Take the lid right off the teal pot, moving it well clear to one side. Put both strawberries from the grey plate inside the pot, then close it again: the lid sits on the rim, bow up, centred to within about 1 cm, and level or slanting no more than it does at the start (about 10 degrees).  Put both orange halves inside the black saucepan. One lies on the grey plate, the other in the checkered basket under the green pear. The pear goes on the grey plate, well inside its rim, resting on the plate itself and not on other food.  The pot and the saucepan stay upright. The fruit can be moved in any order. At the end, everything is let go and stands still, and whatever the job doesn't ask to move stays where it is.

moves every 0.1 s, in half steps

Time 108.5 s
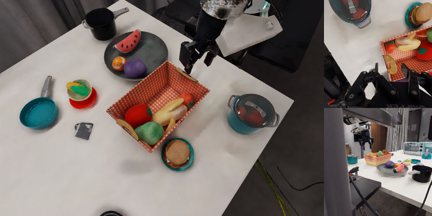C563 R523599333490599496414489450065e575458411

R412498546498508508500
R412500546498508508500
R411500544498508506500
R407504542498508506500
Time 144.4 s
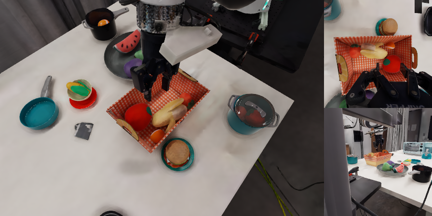C563 R496601311495594467429474435060e558469399

R490522445505512491500
R489522448505512491500
R489522455506510494500
R490520464506510494500
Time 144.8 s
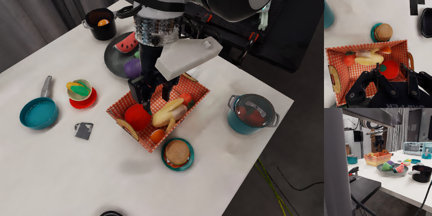C563 R496602304496594467426475438060e557471395

R494524473508508496500
R495528482508506496500
R496530486508504496500
R497532489507504498500
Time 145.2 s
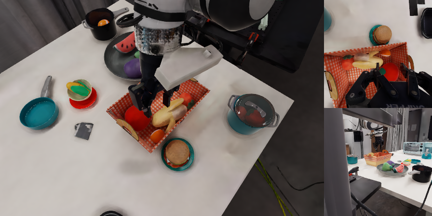C563 R497605301497594467425476439060e556473393

R497532491507504498500
R497528491505504497500
R493522489
R492516491
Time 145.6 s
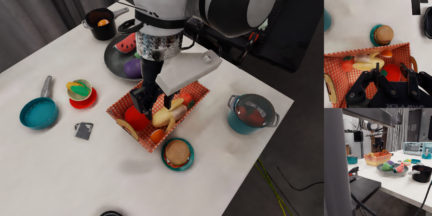C563 R497607301498595468424477438060e555475392

R492512491
R492512493
R492510493
R494510494
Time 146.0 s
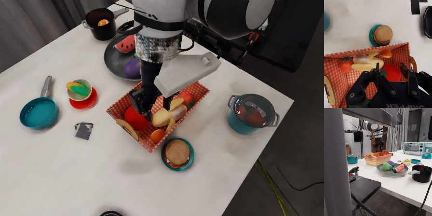C563 R497608300497595468424478439060e555475391

R495510496
R498506499
hold
hold
